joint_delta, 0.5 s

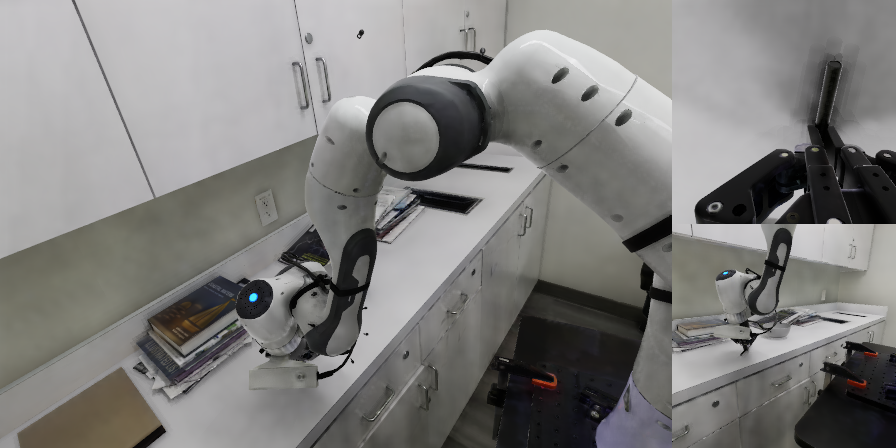R joints -1 51 2 -103 -62 153 120, 642 -24 18, 19 -38 -91, 90 44 1, 9. Camera 174 423 685, 50 -74 -45, -86 -49 -15

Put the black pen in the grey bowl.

R460399514478592396424491
